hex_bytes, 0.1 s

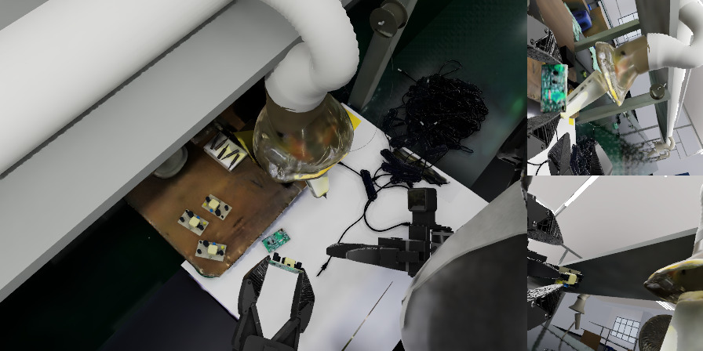R 129 635 131, -90 -44 -8, -44 85 29, 49. L 34 621 107, 26 6 96, 91 32 -27, 57. Camera 855, 0 92 40, 100 0 0

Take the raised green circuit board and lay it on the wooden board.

80080080080080080075F8548108417CB8D58C8D16
